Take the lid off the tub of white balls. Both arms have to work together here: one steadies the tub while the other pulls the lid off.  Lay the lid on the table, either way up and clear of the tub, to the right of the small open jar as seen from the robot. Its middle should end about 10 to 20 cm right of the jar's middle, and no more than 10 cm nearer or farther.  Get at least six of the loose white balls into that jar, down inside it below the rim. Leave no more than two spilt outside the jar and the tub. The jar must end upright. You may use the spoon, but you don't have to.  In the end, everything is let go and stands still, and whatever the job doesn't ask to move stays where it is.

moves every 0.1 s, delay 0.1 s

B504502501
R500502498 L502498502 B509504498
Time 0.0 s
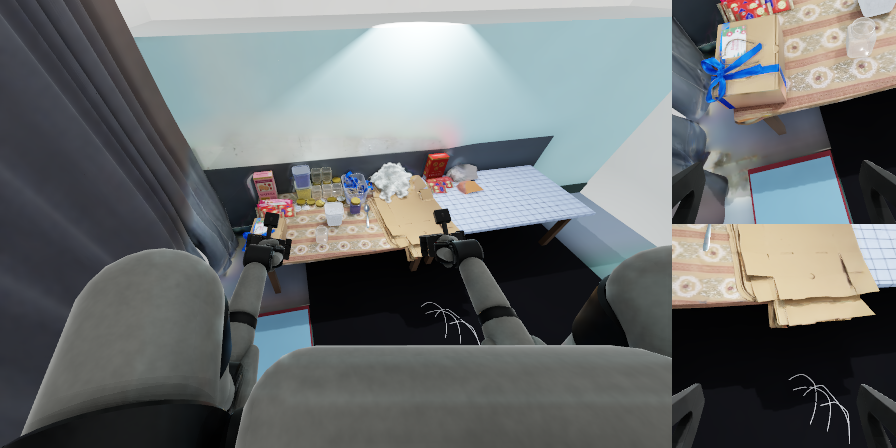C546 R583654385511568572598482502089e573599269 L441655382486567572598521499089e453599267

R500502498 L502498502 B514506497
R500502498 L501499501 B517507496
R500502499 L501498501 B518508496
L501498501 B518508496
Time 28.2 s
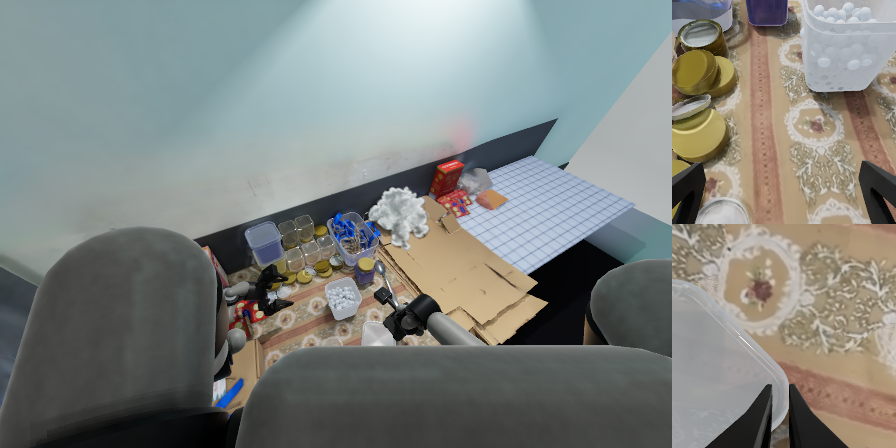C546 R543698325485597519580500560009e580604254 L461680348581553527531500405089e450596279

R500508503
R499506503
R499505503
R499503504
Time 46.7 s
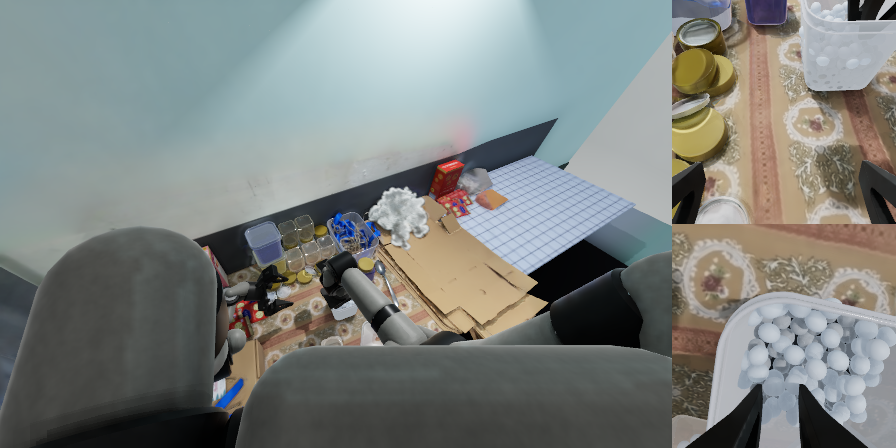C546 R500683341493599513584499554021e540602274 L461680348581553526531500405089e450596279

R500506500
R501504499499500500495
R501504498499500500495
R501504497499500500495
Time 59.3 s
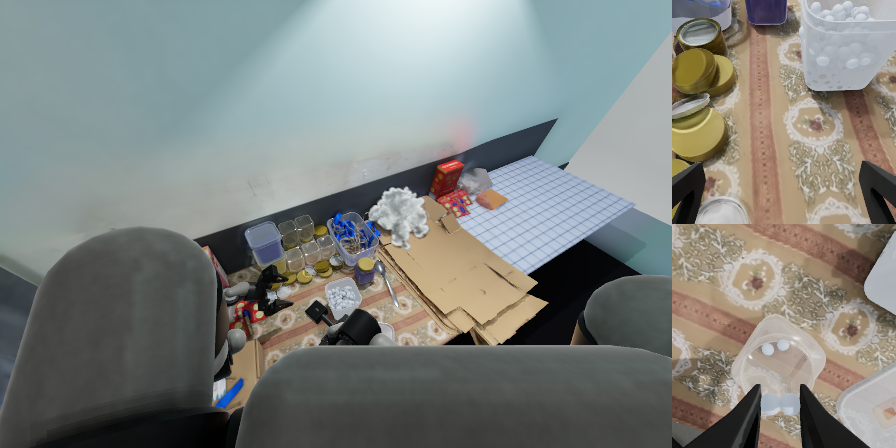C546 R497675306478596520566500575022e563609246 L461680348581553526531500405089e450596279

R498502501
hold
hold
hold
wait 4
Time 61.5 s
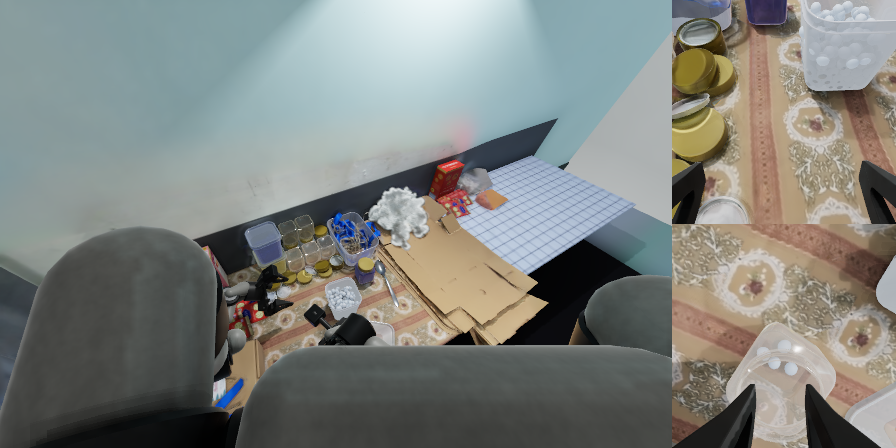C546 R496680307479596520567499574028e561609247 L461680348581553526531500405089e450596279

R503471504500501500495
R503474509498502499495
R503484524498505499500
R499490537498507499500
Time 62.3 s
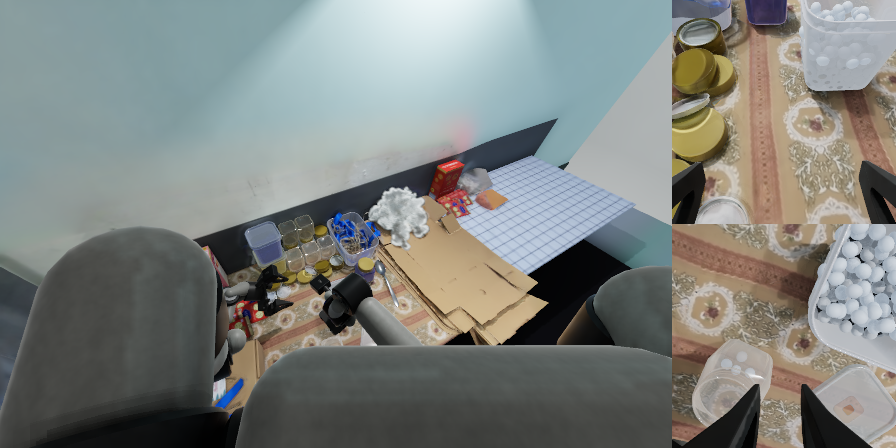C546 R499670322487598517576499565023e554608257 L461680348581553526531500405089e450596279

R498496535498507499500
R498498530498506499500
R499499524498505499500
R498497519499503499500
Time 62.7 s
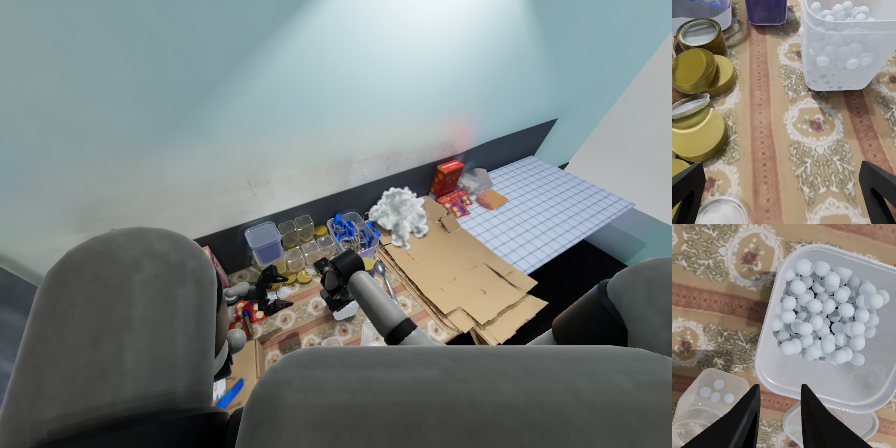C546 R500670334490599514582500558023e547606267 L461680348581553526531500405089e450596279

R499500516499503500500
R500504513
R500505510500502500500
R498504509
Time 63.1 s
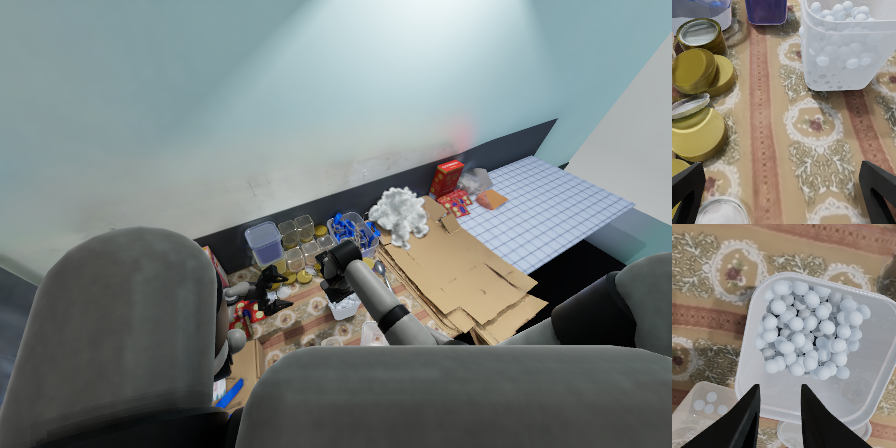C546 R500671339492599512584500555023e544603272 L461680348581553526531500405089e450596279

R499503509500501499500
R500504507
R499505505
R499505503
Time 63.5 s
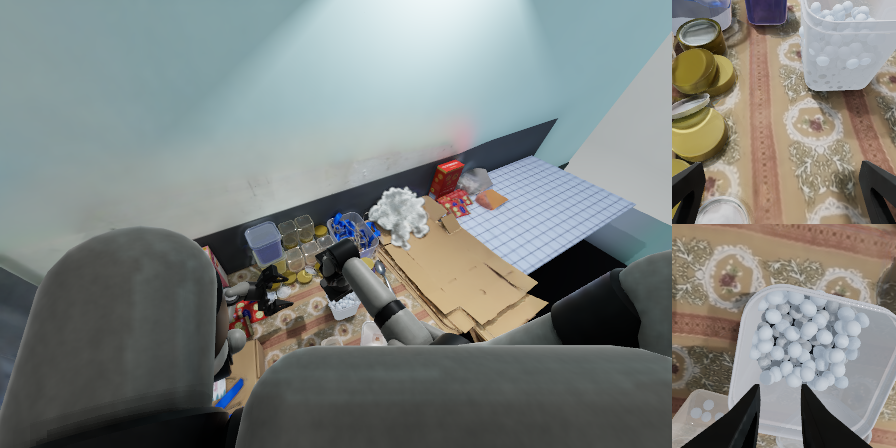C546 R500673341493599512584500554023e542602273 L461680348581553526531500405089e450596279

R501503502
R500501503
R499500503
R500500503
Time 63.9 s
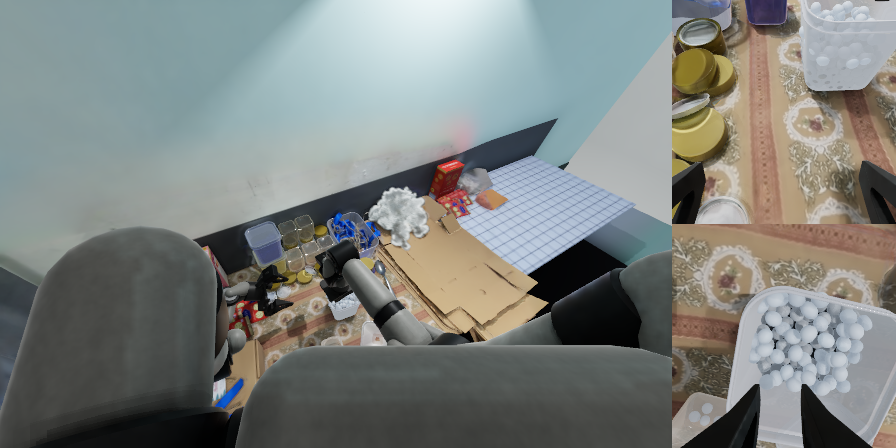C546 R500674341493599511584500554023e542602273 L461680348581553526531500405089e450596279

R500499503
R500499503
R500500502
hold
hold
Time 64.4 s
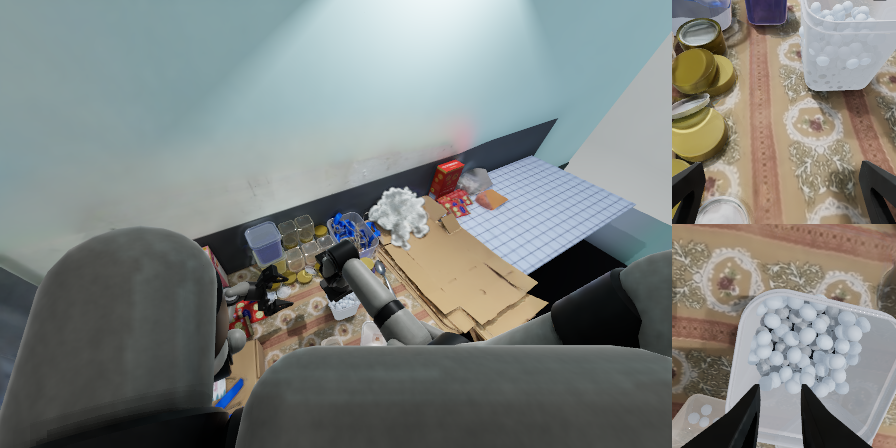C546 R500674341493599512584500554023e542602274 L461680348581553526531500405089e450596279

hold
R501501511503500502500
R503502520506500504500
R505509519505500504500
R505518511503500502500
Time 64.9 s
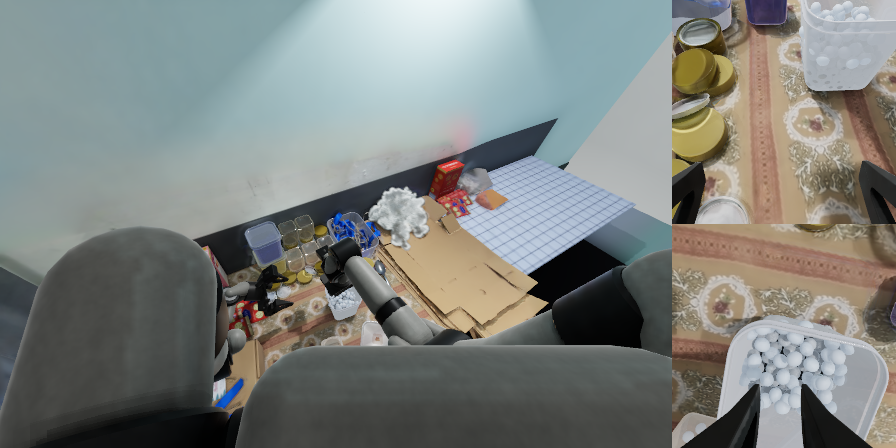C546 R499673347489598518584500553023e543602275 L461680348581553526531500405089e450596279

R504526501
R501526498
R499519498
R498511500
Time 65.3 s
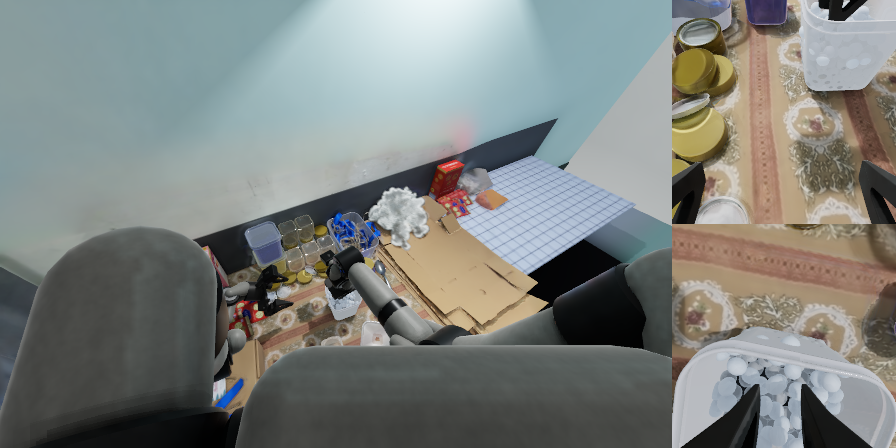C546 R502683348489597519585499553023e543601276 L461680348581553526531500405089e450596279

R499506501
R499504501
R499503499500500501495
R500502499500500501495
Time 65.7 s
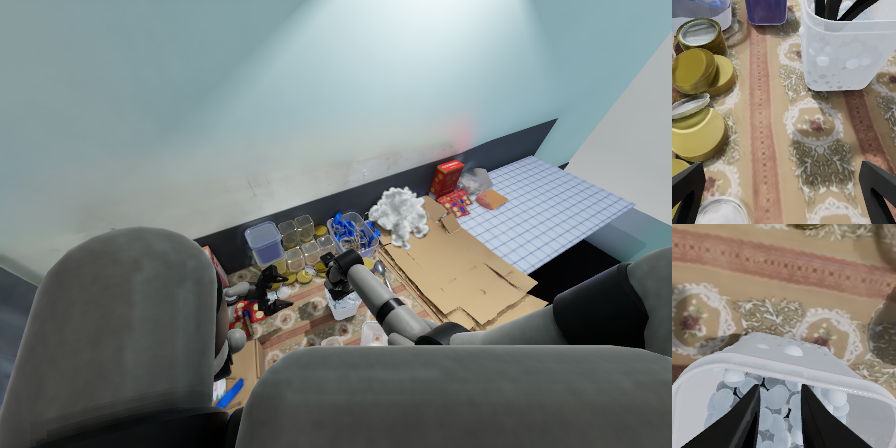C546 R501685349488597520585499553022e542600277 L461680348581553526531500405089e450596279

R500502498499500500495
R499502498499500500495
R500502498499500500495
R500501499500500500495
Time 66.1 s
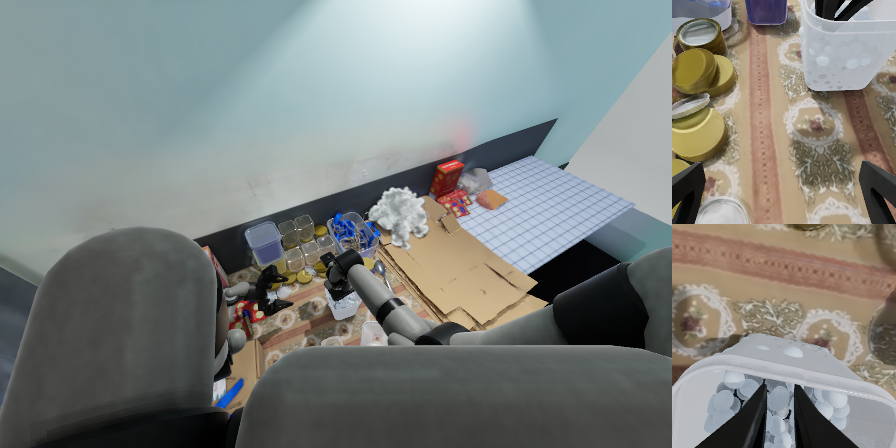C546 R501685349488597520585499553014e542600277 L461680348581553526531500405089e450596279

R500501499500500500495
R500502498500500500495
R500502498500500500495
R500501499500500500495
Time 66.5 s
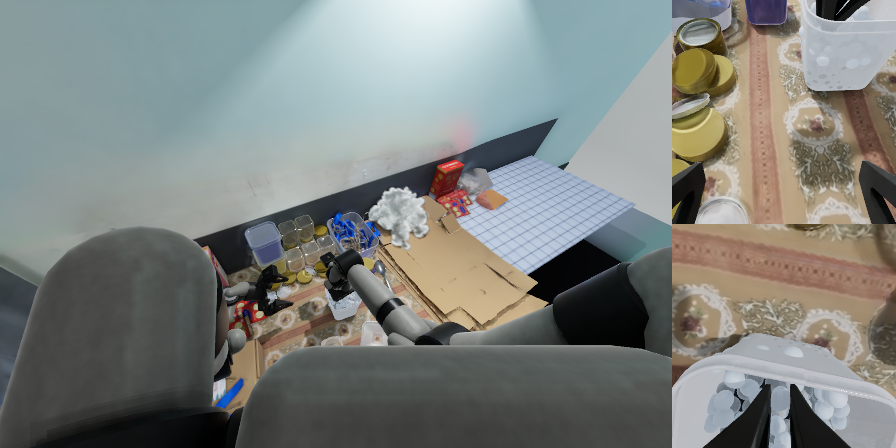C546 R501685349488597520585499553011e542600277 L461680348581553526531500405089e450596279

R500501500500500500495
R499487500500500500509
R500473500
R499465497500499501500
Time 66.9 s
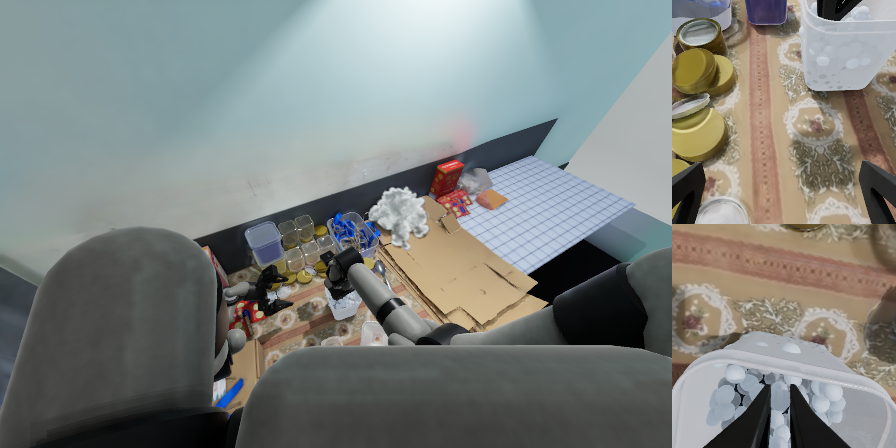C546 R501681350489597520585499553011e543601276 L461680348581553526531500405089e450596279

R500467490
R501483474499496501500
R499496463500494501500
R501506462499494500500
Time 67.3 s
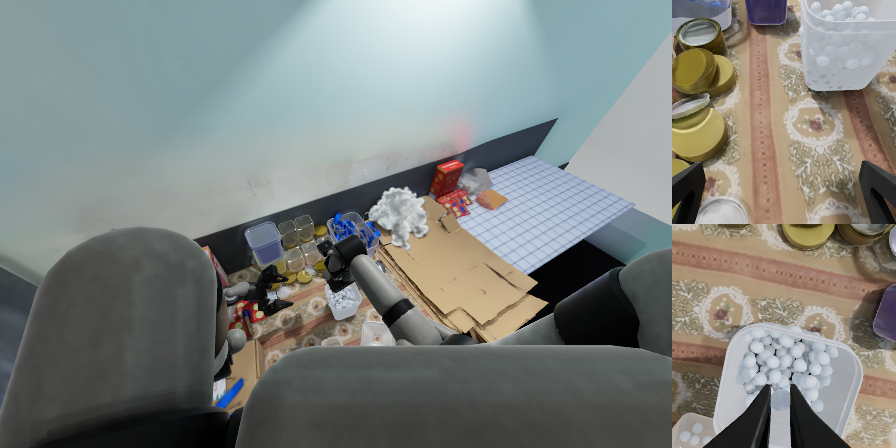C546 R500667346486596523583499556011e547603272 L461680348581553526531500405089e450596279

R501508462498495500500
R500504463500494501500
R498502460501493501500e522507476
R501506470499496500500
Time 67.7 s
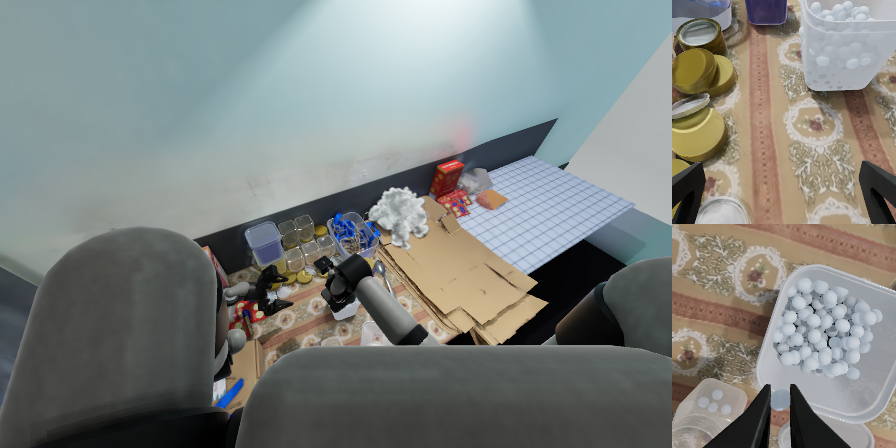C546 R499668330482596521577500564011e554607262 L461680348581553526531500405089e450596279

R502506472499496500500
R500502469501494501500
R498502460501493501500
R502506471500496499500
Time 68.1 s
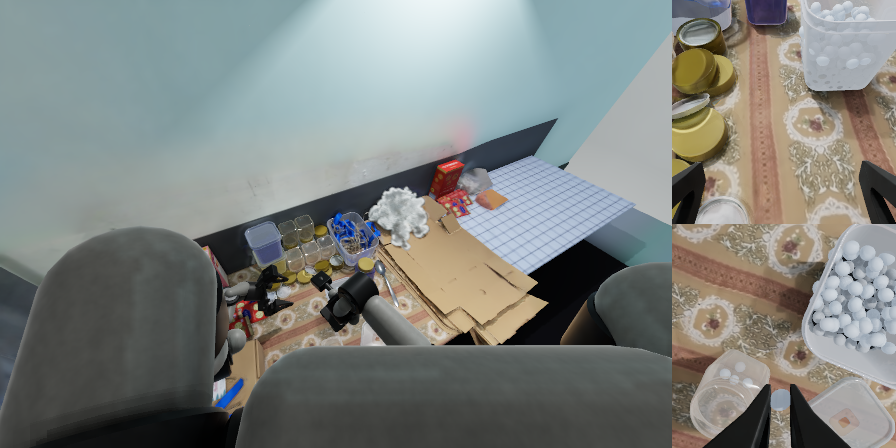C546 R498668320480596521573500569011e559608256 L461680348581553526531500405089e450596279

R501505477500497500500
R500501479501496500500
R499501477501495500500
R501504481500497500500
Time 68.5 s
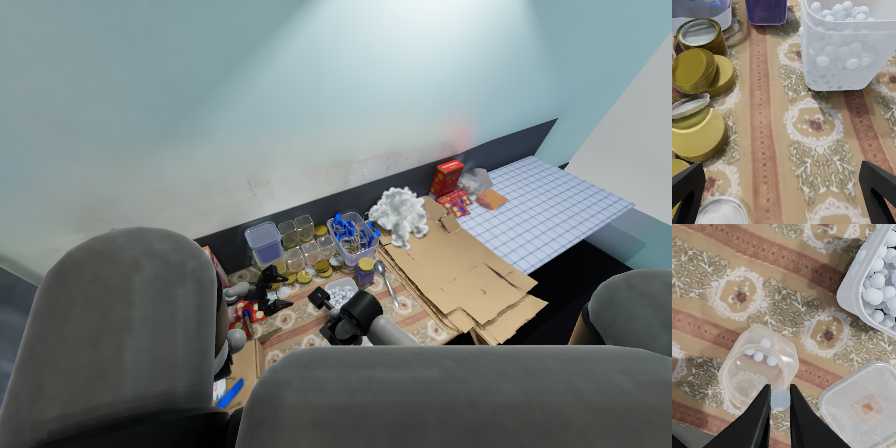C546 R497669310478596519569501573011e563609250 L461680348581553526531500405089e450596279

R501508490
R499510495502499500500
R499511495
R500511494
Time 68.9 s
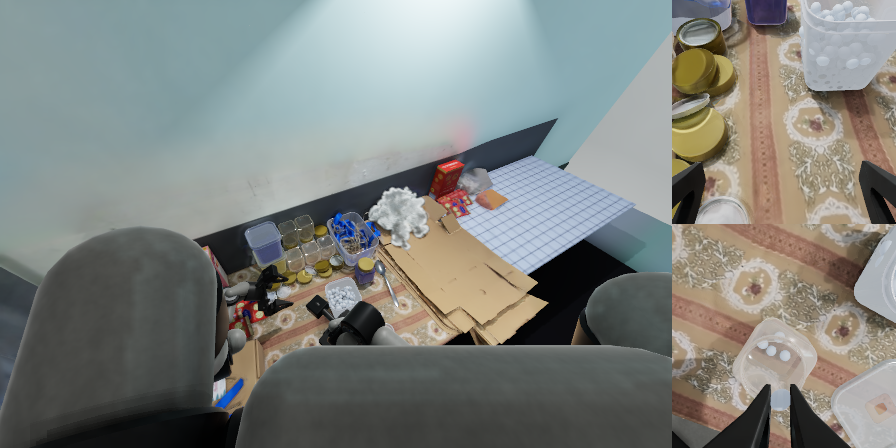C546 R497671307477595520567501574011e565609247 L461680348581553526531500405089e450596279

R500509495
R499509497
R498509499
R499509501
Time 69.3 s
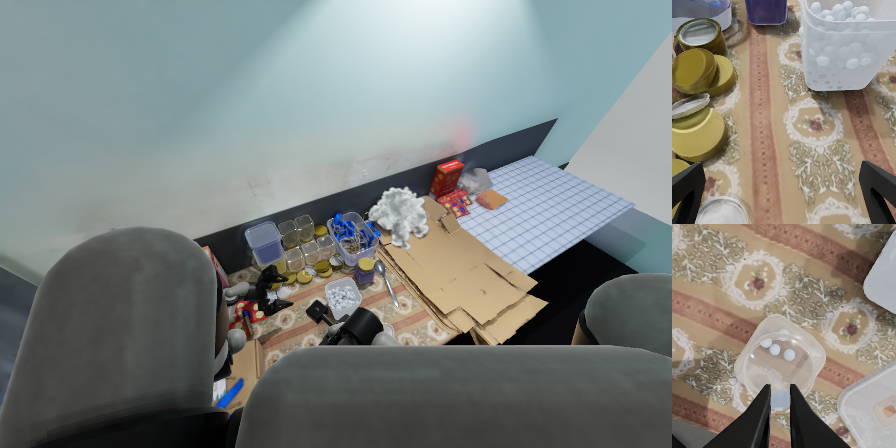C546 R497674306477595520567500575011e565609247 L461680348581553526531500405089e450596279

R498505501
R499502501
hold
hold
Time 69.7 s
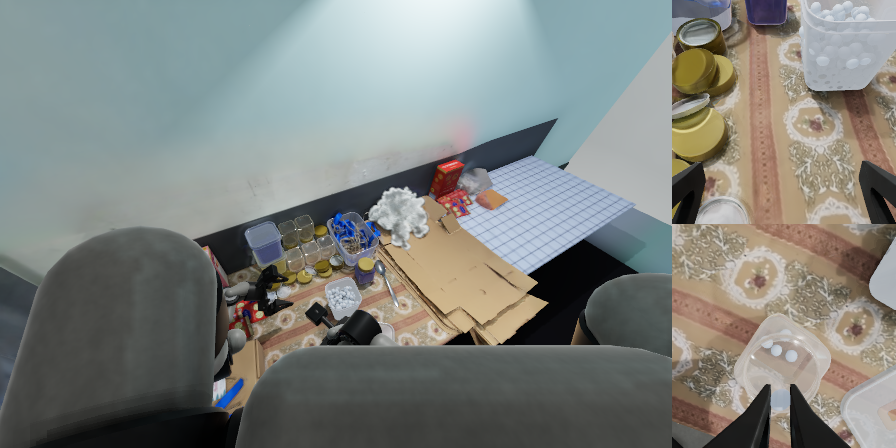C546 R496676305478595520566500575011e564609247 L461680348581553526531500405089e450596279

hold
R498506502
R497511503
R497514503
R498513504
R498510504
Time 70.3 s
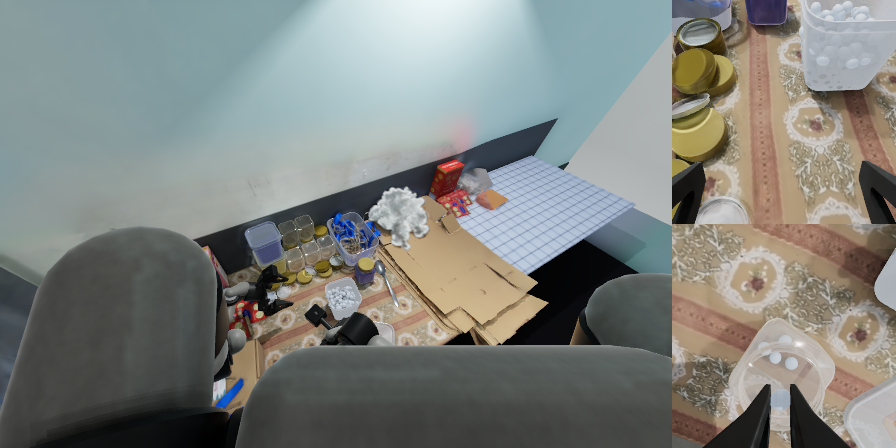C546 R496680306478595520567500575011e563609247 L461680348581553526531500405089e450596279

R498507503
R498503503500499500514
R499501502500499500507
R500500503
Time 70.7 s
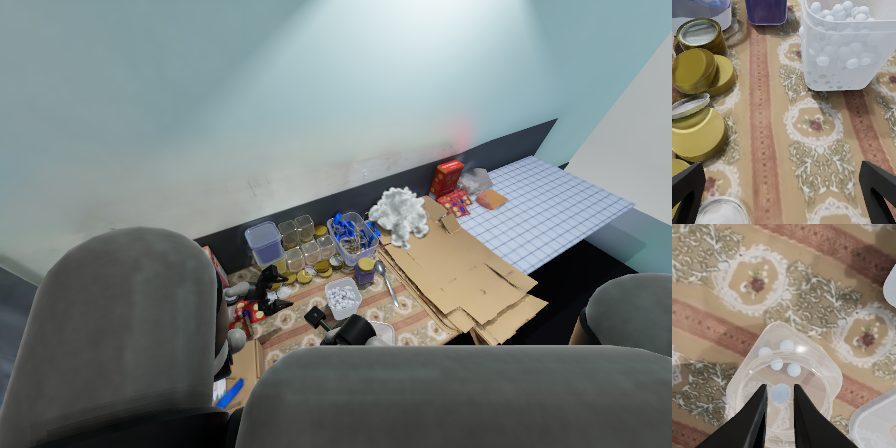C546 R495683306478596520567500575018e562609248 L461680348581553526531500405089e450596279

hold
hold
hold
hold
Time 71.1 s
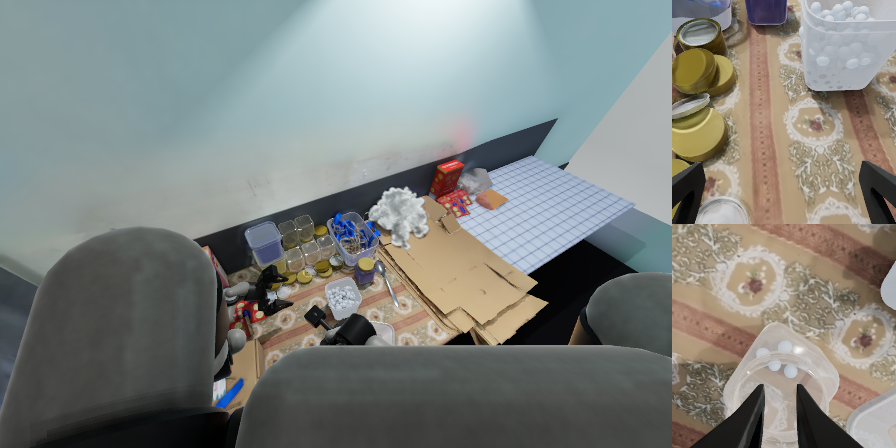C546 R495682307478596520566500575018e562609248 L461680348581553526531500405089e450596279

R502486498
R505472495
R506465504500502500507
R509471510498505498507
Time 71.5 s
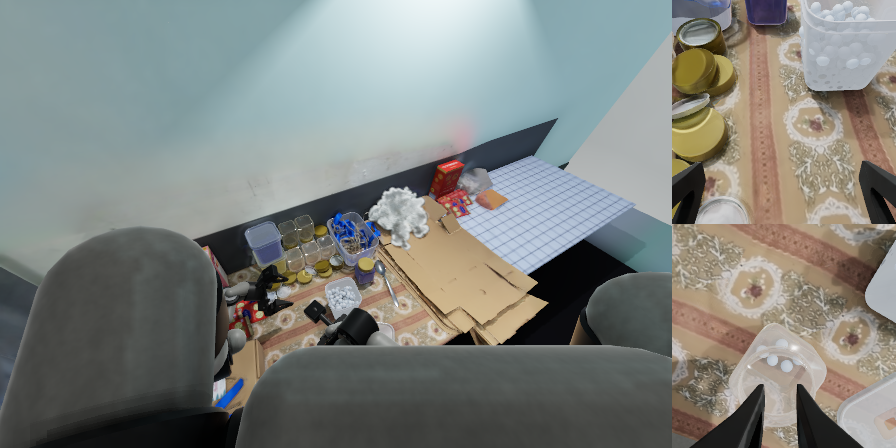C546 R495675307477595521567500575019e563609248 L461680348581553526531500405089e450596279

R510483523498508496505
R508491535499510496500
R508496540499511496500
R505499523499507498500
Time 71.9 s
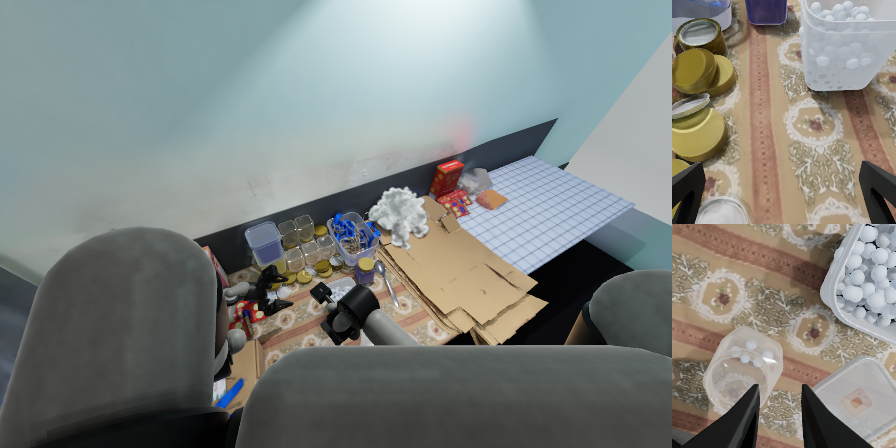C546 R500669317485597520574498567024e559609252 L461680348581553526531500405089e450596279

R504498523500507498500
R507501528499508496500
R510500537498511495500
R506496529500507497500
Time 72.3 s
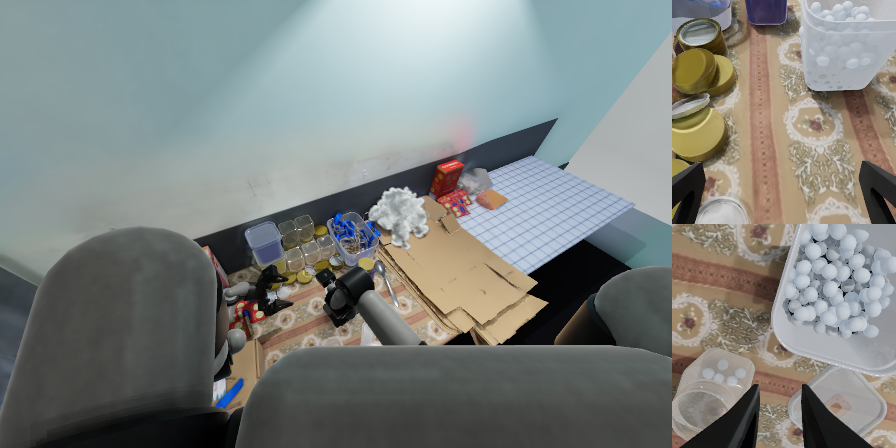C546 R503670329492598519582496557024e551608259 L461680348581553526531500405089e450596279

R505496528500507497500
R507500527499508496500
R509500529499509496500
R504496524500506498500
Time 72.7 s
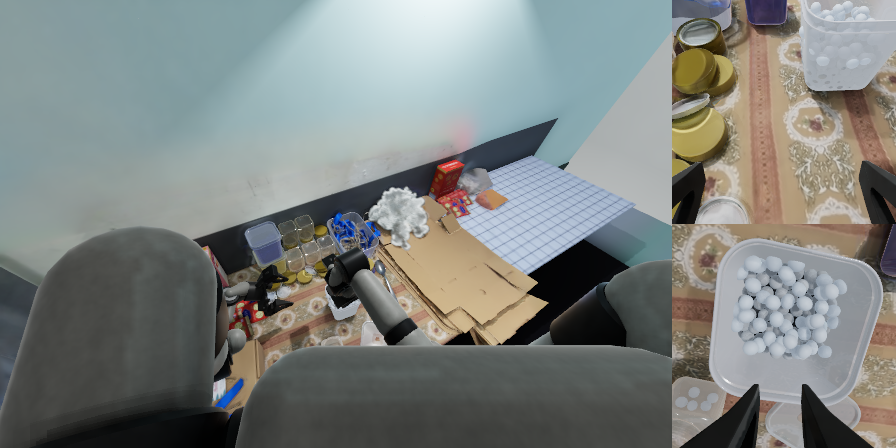C546 R506670338498598518587493549024e545606266 L461680348581553526531500405089e450596279

R503499519500505498500
R504504514500504498500e484495509
R503504512500504498500e486495507
R498504509499503500500
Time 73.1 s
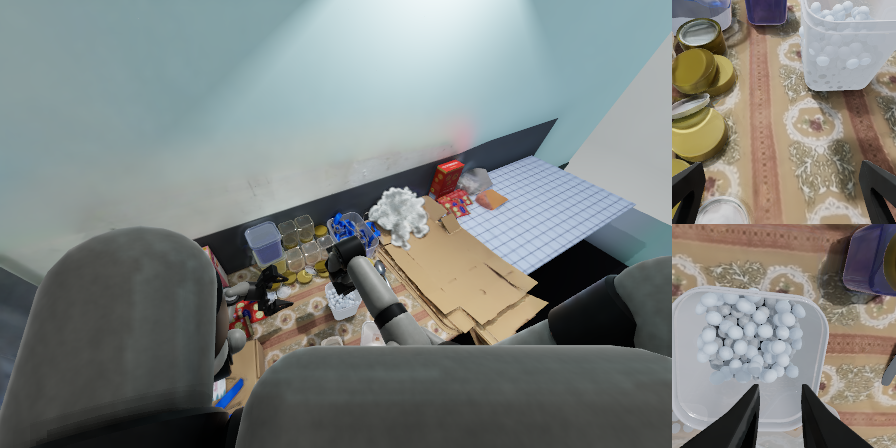C546 R509670347503598519590489543024e540603271 L461680348581553526531500405089e450596279

R499505506
R501501506
R500502504500501500500
R500506501e493500499
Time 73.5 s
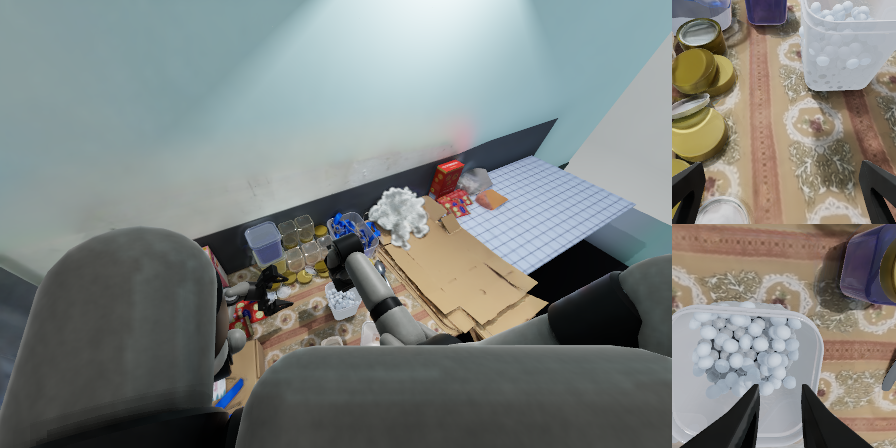C546 R508671348503598518590490542024e538602274 L461680348581553526531500405089e450596279

R500509500
R497507498
R498506496
R500504497
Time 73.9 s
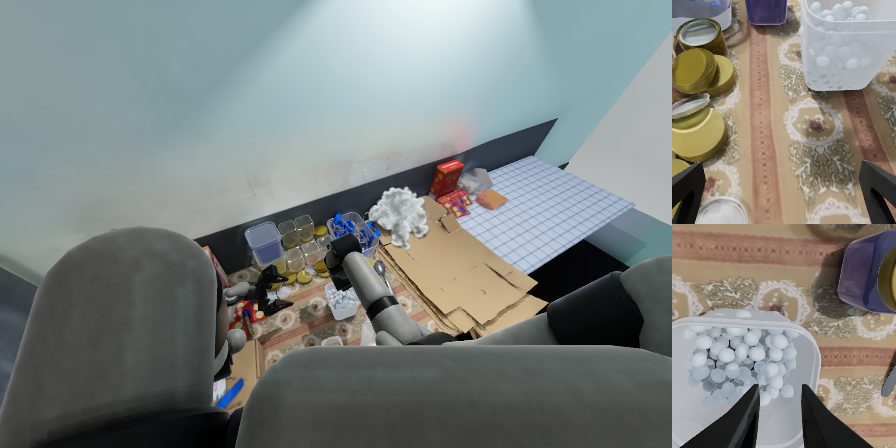C546 R509672349504598518590489541024e536601274 L461680348581553526531500405089e450596279

R500503497
R500502498
R500502498
R500502498
R500502498
R500501498
R500501499
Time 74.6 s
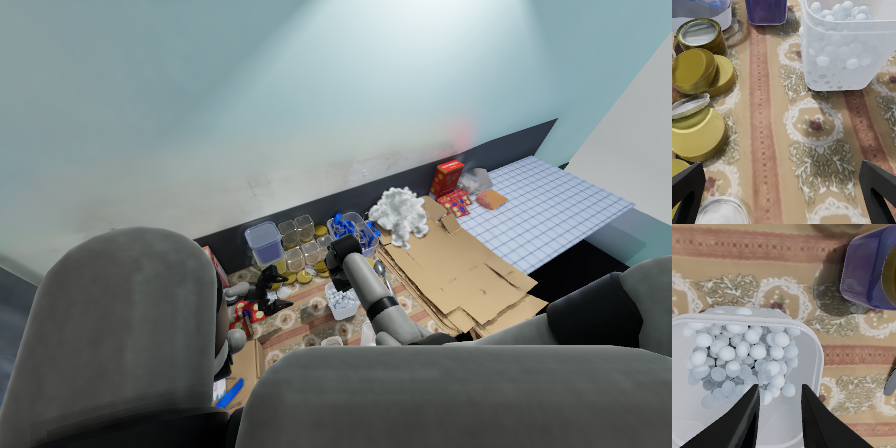C546 R509673349504598518590489541024e536601274 L461680348581553526531500405089e450596279

hold
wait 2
R499511499
R499520498
R499525497
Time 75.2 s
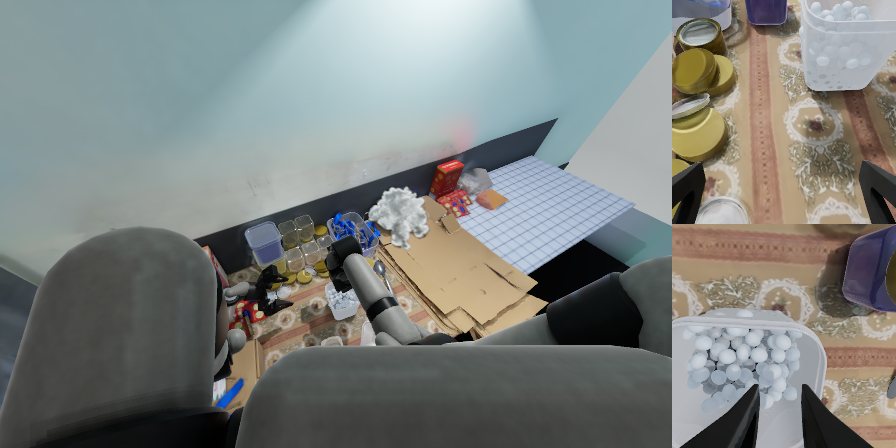C546 R508675349503598518591490541024e536601274 L461680348581553526531500405089e450596279

R499523499
R499515502
R500508503
R501503505
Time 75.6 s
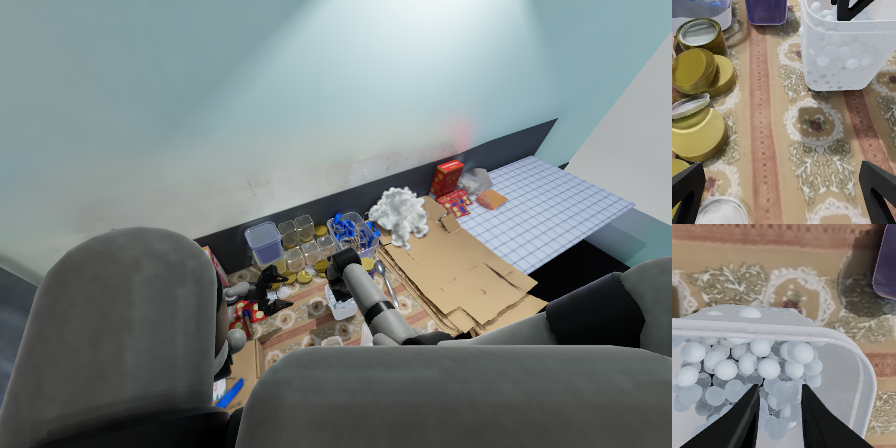C546 R508685346502599516591491541024e535601275 L461680348581553526531500405089e450596279

R501501505
R502500505502500499495
R502499505502500499495
R502499504501500499495
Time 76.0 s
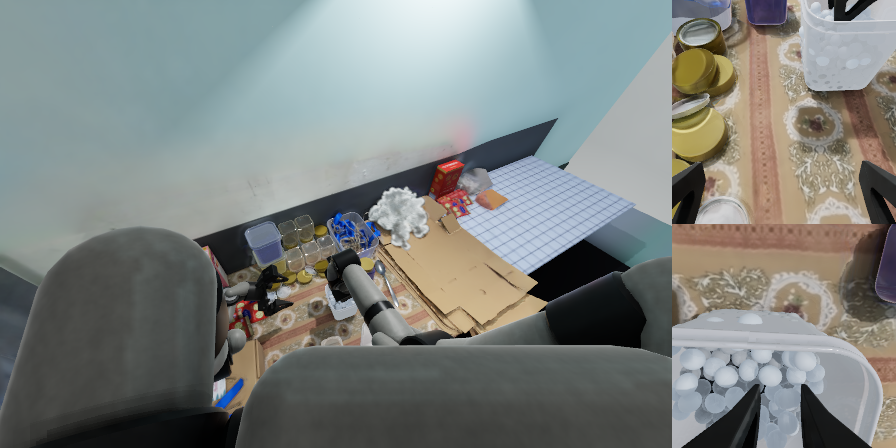C546 R507685347502599516591491541021e535600275 L461680348581553526531500405089e450596279

R502499503501500499495
R502499503501500499495
R501499503501500499495
R501500502501500499495
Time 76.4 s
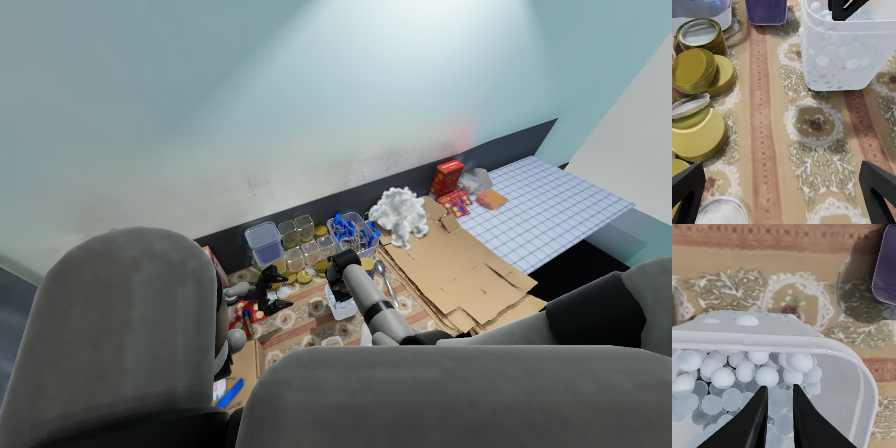C546 R508685347503599517591490541014e535600275 L461680348581553526531500405089e450596279

R500499502501500500495
R500500500500500500495
R500501499500500500495
R500501499500500500495
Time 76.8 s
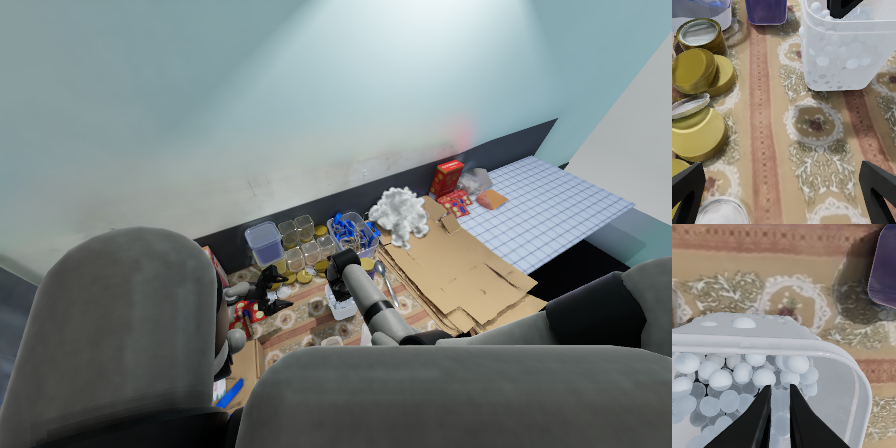C546 R508685348503598518591490541010e534600275 L461680348581553526531500405089e450596279

R500488499500500500509
R500473500
R498465497500498501500
R498469488499497502500
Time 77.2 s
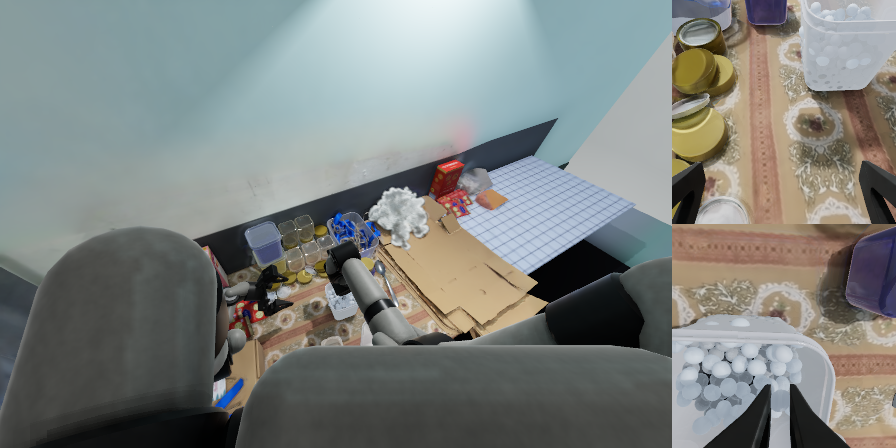C546 R508676349504598520590488541010e536601273 L461680348581553526531500405089e450596279

R496484473499491503500
R494497463499486504500
R498507468497490502500
R501509469498490502500
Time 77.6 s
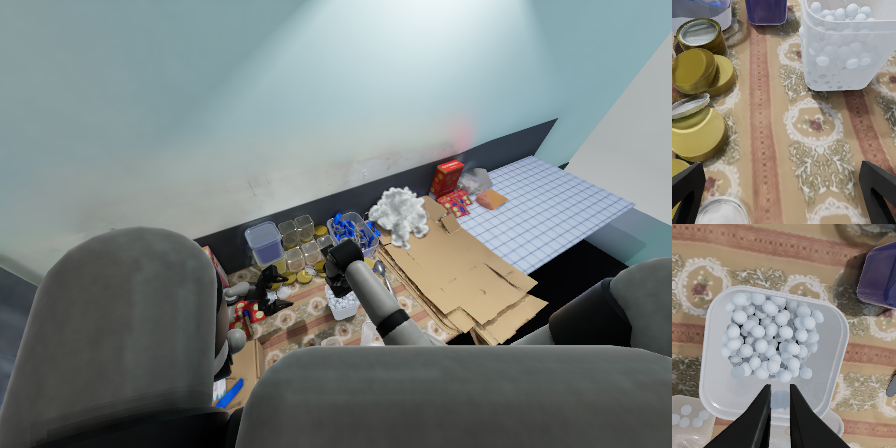C546 R505668342498598521585491552010e544605268 L461680348581553526531500405089e450596279

R494504466500486504500
R494503470499488504500
R498506469499489503500
R494503466500486504500
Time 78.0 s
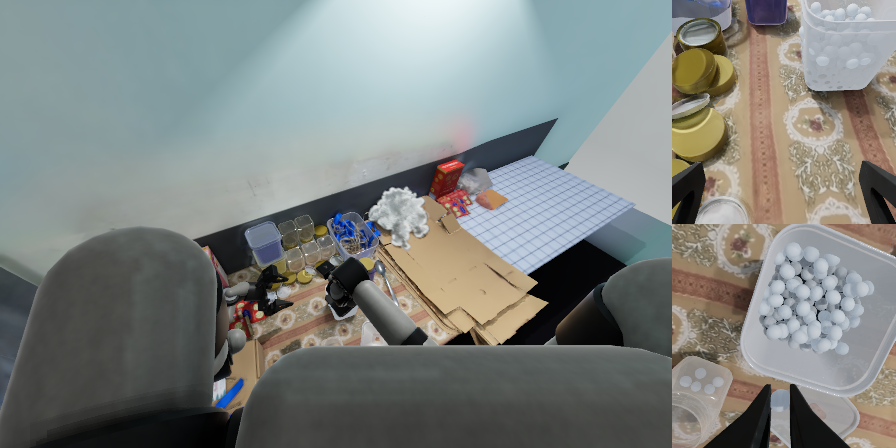C546 R503670329491598520576493565010e554608260 L460681347581553526531500405089e449596278

R493503469499487504500
R497505470499488503500
R495502468501486504500
R493501470500488504500
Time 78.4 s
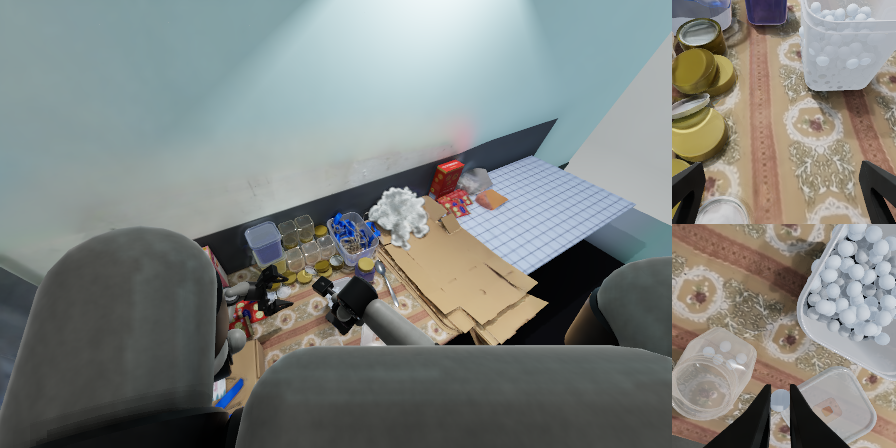C546 R500670318483597519564496577010e562608257 L460681347581553526531500405089e449596278

R498504475499490502500
R496502479500490503500
R494502477499490503500
R498507485499494502500
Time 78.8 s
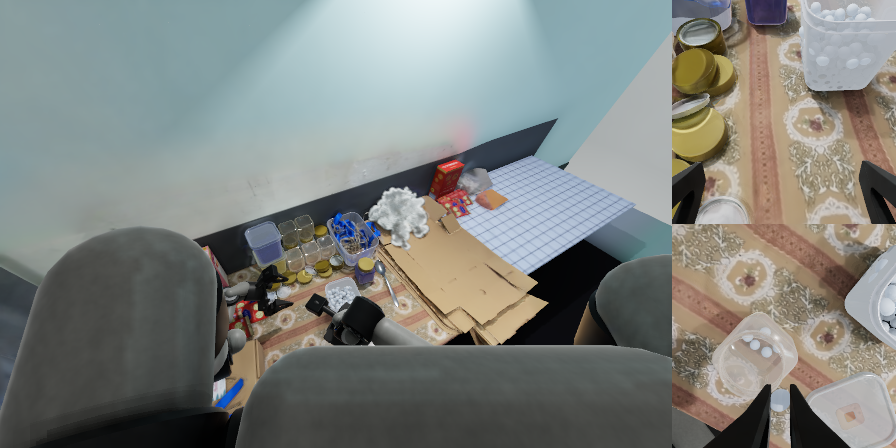C546 R498671308477596516552498585010e569606254 L460681347581553526531500405089e449596278

R497509492500496501500
R496510494499497501500
R496510493
R496507496500498501500
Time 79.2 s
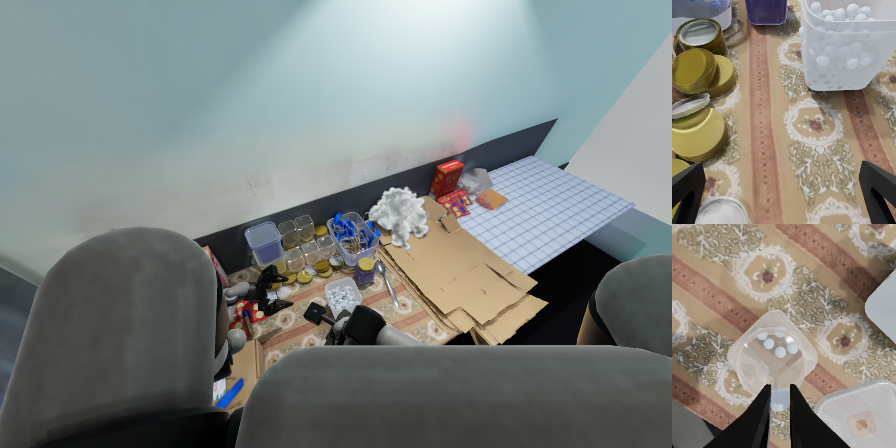C546 R497673306475596515548499588010e571606254 L460681347581553526531500405089e449596278

R496507497e501499504
R497508497e500499505
R498508500
R498505501
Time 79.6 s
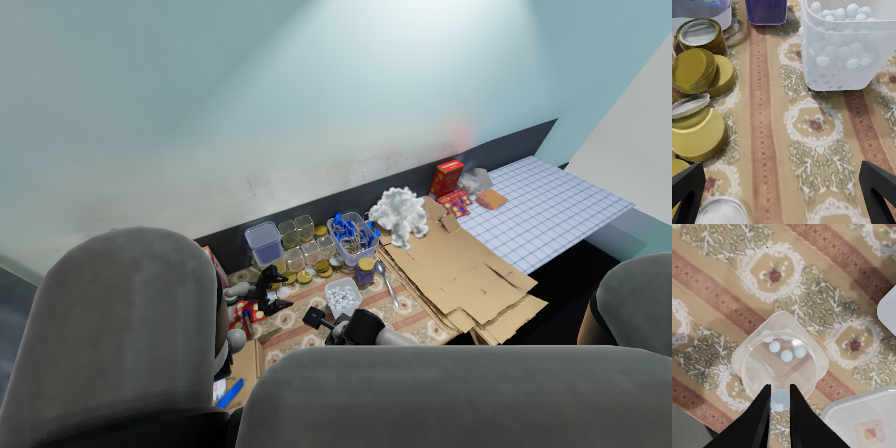C546 R496676304474596514547499588010e571605255 L460681347581553526531500405089e449596278

R498502500
R498499500
R498499500
R498500499
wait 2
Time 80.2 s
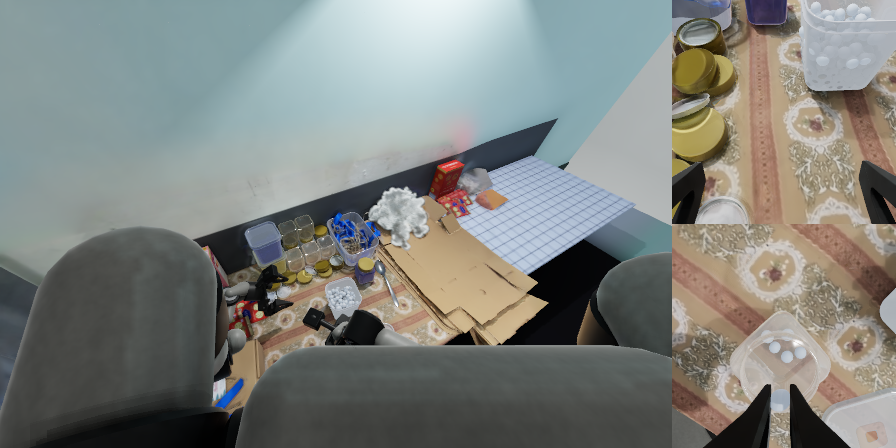C546 R496677304474596514546499589010e571605255 L460681347581553526531500405089e449596278

R496507502
R493514503
R494516502
R496513502
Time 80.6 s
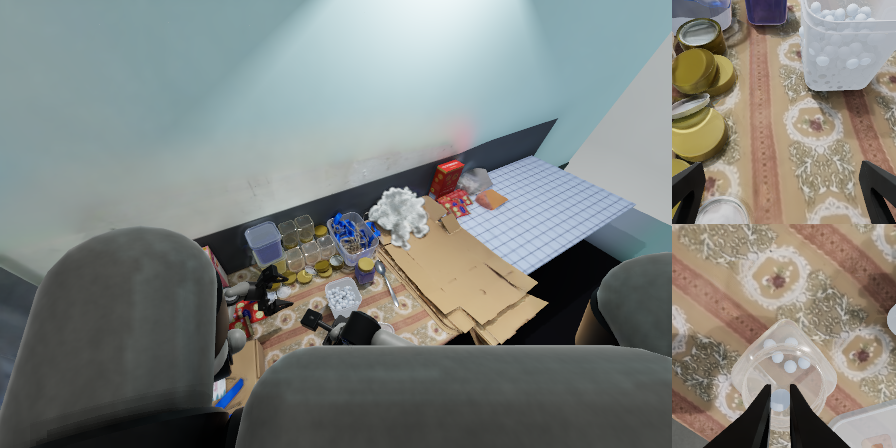C546 R494680305474595514546500589010e569606256 L460681347581553526531500405089e449596278

R498507502500500500514
R500504501500500500507
hold
R501502500
